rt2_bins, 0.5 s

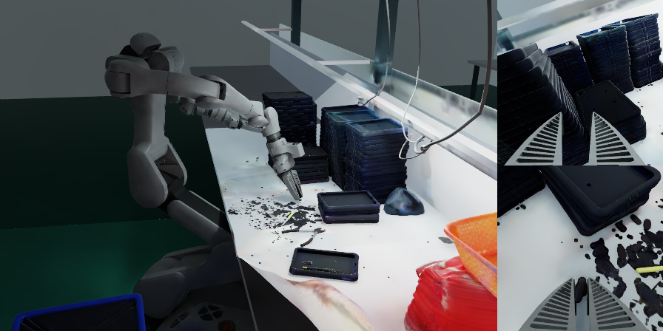R 544 164 28, 44 -8 -90, -17 -99 0, 18. L 309 407 223, 82 44 -36, 34 -89 -31, 41. Camera 1001 -1668 841, -32 88 -34, 94 34 0

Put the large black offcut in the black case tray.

0 130 107 156 128 128 128 227 128 128 128 128 128 128 166
